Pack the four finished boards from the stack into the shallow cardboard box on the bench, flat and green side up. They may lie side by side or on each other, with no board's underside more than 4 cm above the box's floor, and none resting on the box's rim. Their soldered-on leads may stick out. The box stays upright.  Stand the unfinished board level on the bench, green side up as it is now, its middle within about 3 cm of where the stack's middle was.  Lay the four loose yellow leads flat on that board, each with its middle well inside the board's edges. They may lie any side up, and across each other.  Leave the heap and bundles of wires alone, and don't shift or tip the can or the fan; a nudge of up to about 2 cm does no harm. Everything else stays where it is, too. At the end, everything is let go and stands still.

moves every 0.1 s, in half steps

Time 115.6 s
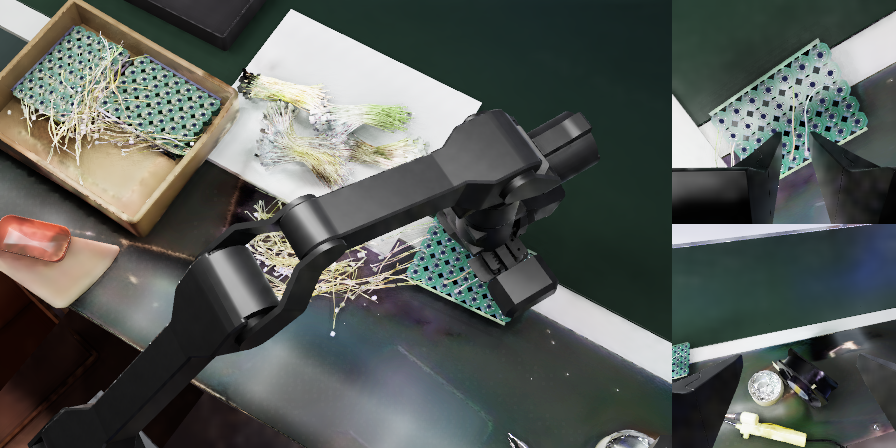C566 R582678266554564555573498432086 L541732337508600504550499413020

hold
hold
L496500502
L488496503
L473494505
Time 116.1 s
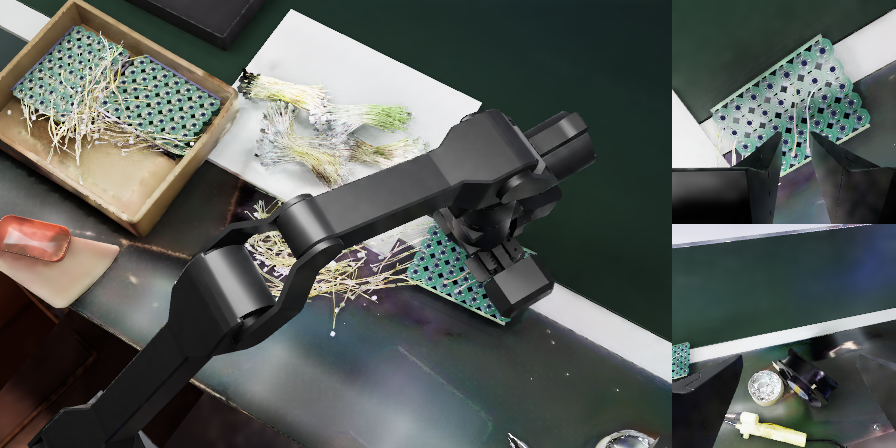C566 R582678266554564555573498432086 L539732337508600504550499413020

L461490506
L449490509500502500500
L437490505
L427490502
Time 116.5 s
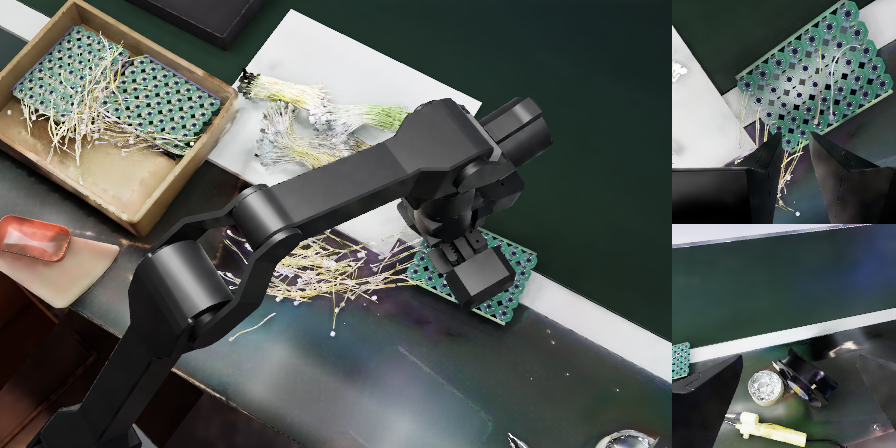C566 R582678266554564555573498432086 L528730339508600504549499413020

L420494497500502500500
L412498493
L407502488500502502500
L405506482
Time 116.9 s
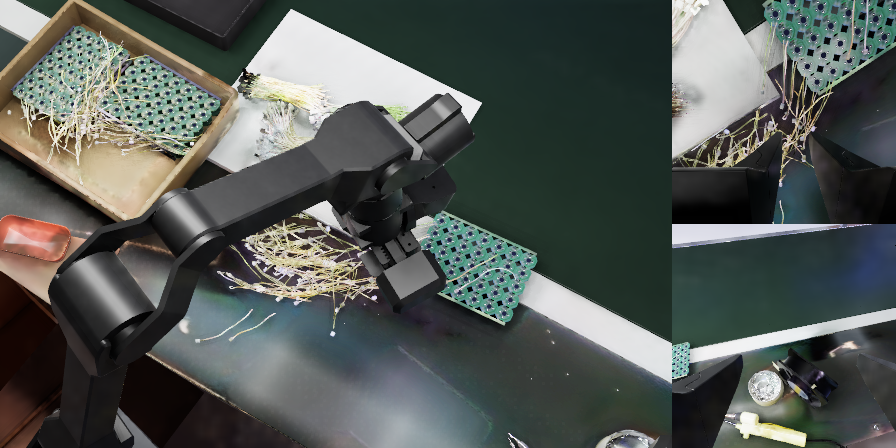C566 R582678266554564555573498432086 L510729337508600503548499412020

L404510476500502500500
L405518470500504500500
L409522466
L415524463
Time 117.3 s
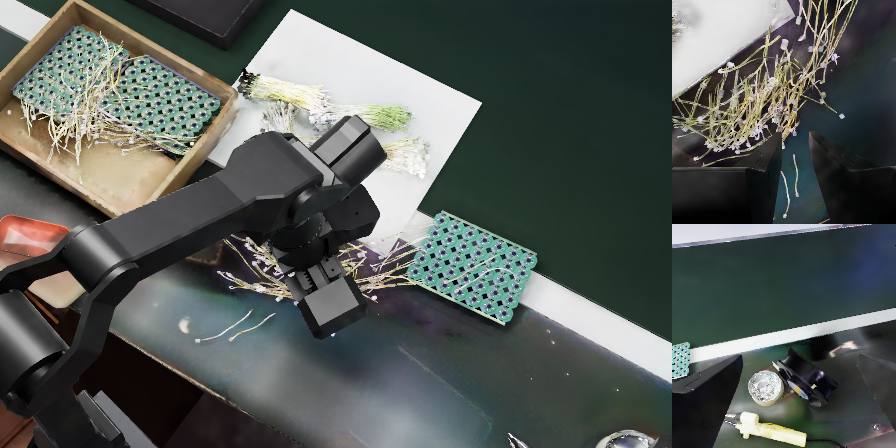C566 R582678266554564555573498432086 L492732330508600503547499412020

L423528464
L431528464500502500500
L443526468
L455522473
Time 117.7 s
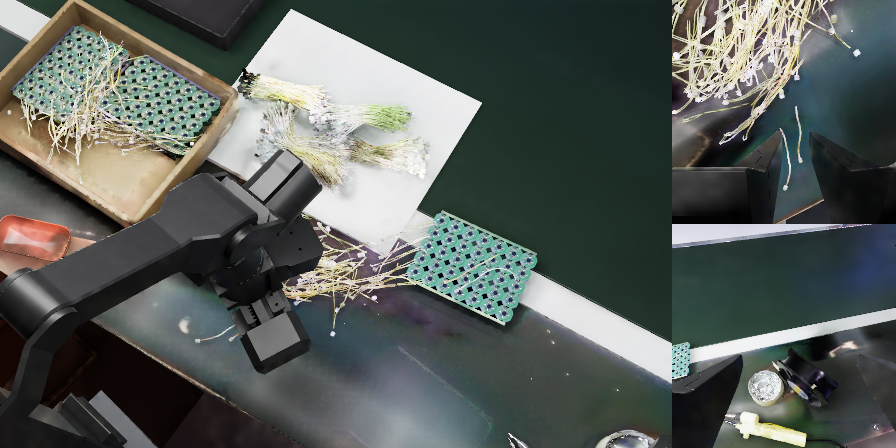C566 R582678266554564555573498432086 L479737323508600503546499411020

L468516478
L481510486
L492504495
hold
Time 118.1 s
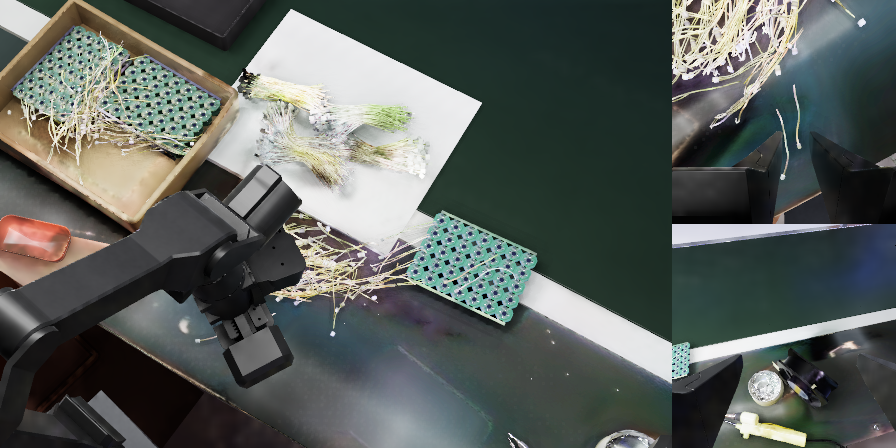C566 R582678266554564555573498432086 L475739321508600503546499411020

hold
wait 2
L506510501500502500496
L512520499
L512526497
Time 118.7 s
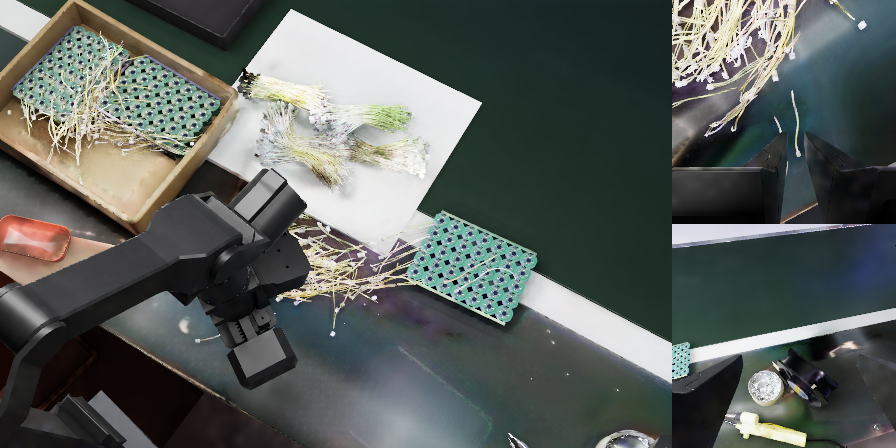C566 R582678266554564555573498432086 L477741321509600503545499411014

L506524499
L502524500
L500518500
L500512500
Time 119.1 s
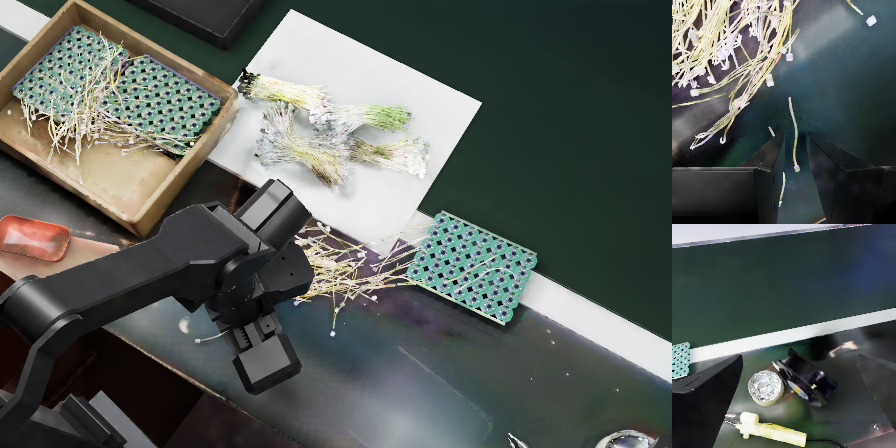C566 R582678266554564555573498432086 L477745321509600503545499411016

L500510500500500502495
L500508500500500500495
L498504500500498500495
L498504498500498502495
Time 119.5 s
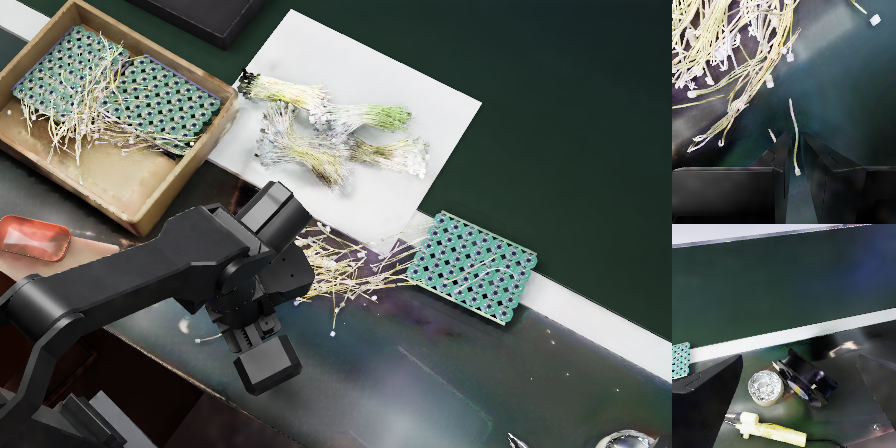C566 R582678266554564555573498432086 L477746321509600504545499411004

L500504500500500500495
L498504496
L498502498
hold
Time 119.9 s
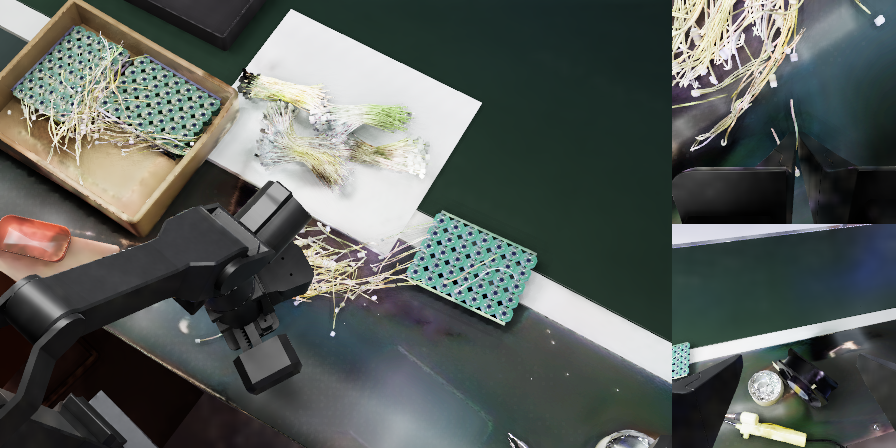C566 R582678266554564555573498432086 L477746321509600504546500411001

L500490498
L500478498
L500472498
L500470500
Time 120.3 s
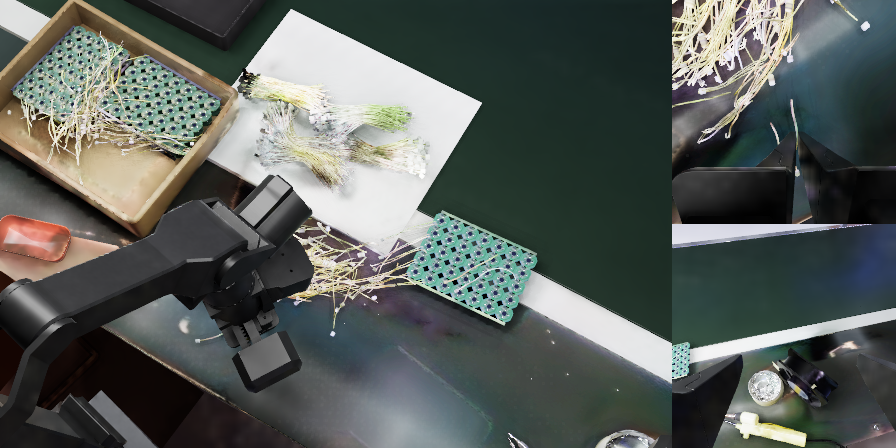C566 R582678266554564555573498432086 L477742321509600503545499411001

L500470500
L498470500
L498470500
L500470500
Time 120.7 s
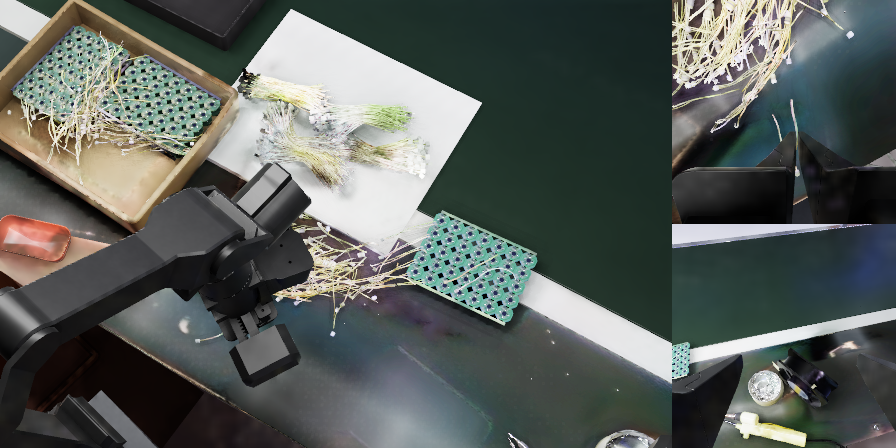C566 R582678266554564555573498432086 L477736321509600503545499411001

L500482500
L500494500
hold
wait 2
L504498502
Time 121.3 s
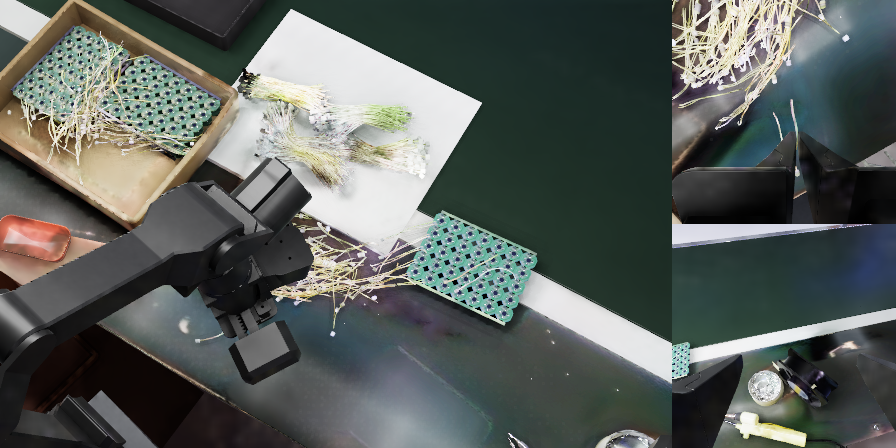C566 R582678266554564555573498432086 L477734321509600503545499411001

L513494507
L528486517
L545480527
L557478534500498500500
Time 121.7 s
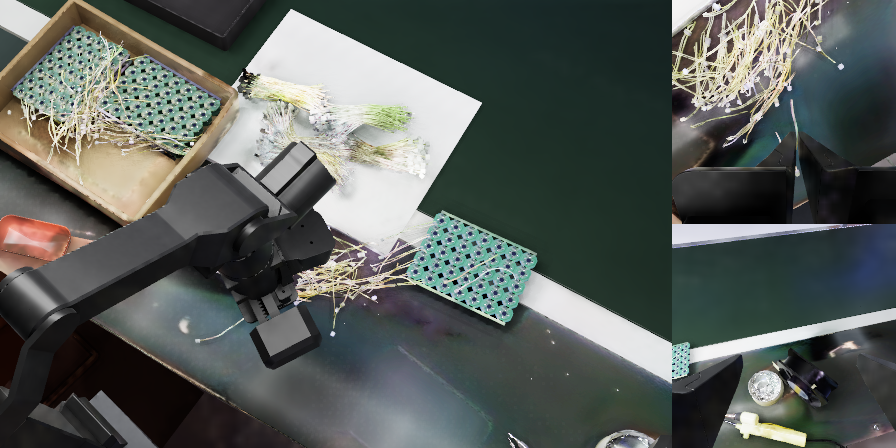C566 R582678266554564555573498432086 L484731325509600503545499411001

L568476538
L580478541500496500500
L588482540
L593488536
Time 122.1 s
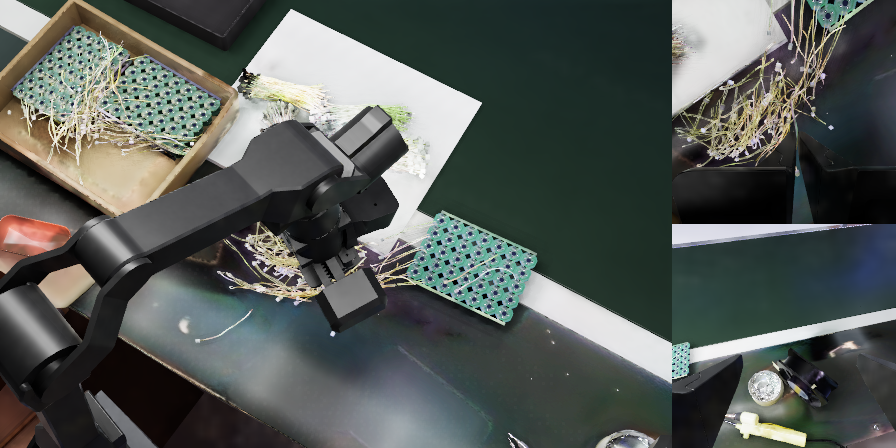C566 R582678266554564555573498432086 L501728333509600503547499412001

L597494533500498500500
L599500529
L598506523500496500500
L593510516
